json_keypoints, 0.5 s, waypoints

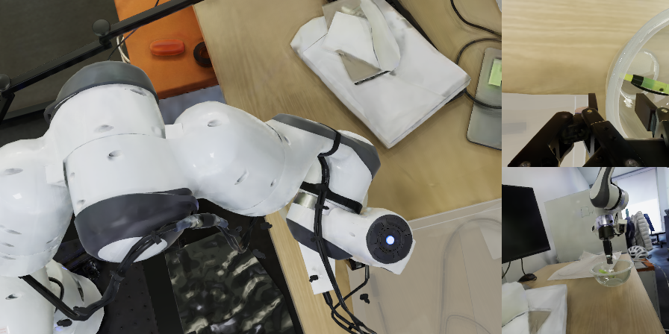R 525 4 70, 0 34 -94, -1 94 34, 45. Camera 261 -307 1297, 11 36 -93, 96 -29 0
{"arm": {"points": [524.1, -36.9, 183.2, 525.1, -26.9, 59.3, 524.2, 34.3, 81.2]}}

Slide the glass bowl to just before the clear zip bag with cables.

{"arm": {"points": [522.6, -68.6, 262.0, 522.8, -78.7, 130.8, 521.1, 22.7, 167.3]}}
